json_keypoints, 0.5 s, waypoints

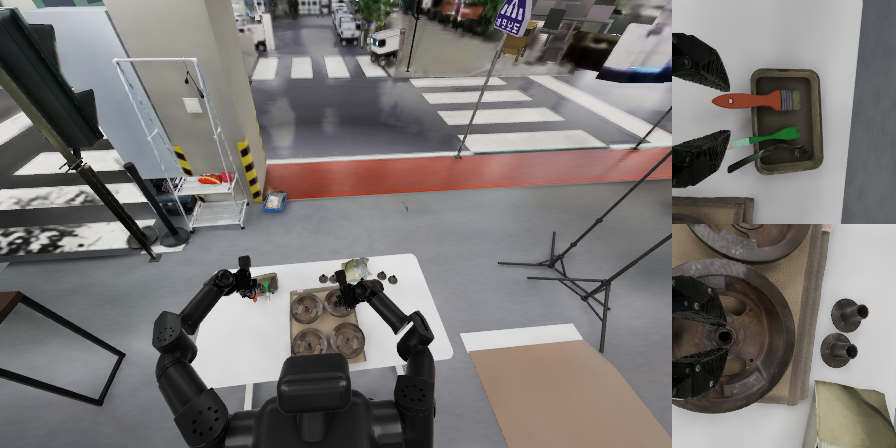R 544 -101 46, 34 12 -93, 28 -96 -2, 24. L 584 316 122, 32 6 -94, 18 -98 -1, 44. Camera -67 -39 1278, 69 -4 -73, -5 -100 0
{"right": {"points": [503.7, -115.0, 158.2, 538.2, -79.4, 46.7, 550.5, -121.7, 45.7]}, "left": {"points": [545.5, 308.5, 235.2, 590.0, 284.5, 121.7, 578.6, 347.8, 122.0]}}

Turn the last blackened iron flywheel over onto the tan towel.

{"right": {"points": [508.5, -119.4, 151.1, 543.0, -76.4, 39.8, 560.0, -138.0, 39.7]}, "left": {"points": [543.5, 317.3, 224.5, 586.1, 297.0, 109.6, 574.3, 359.9, 111.9]}}
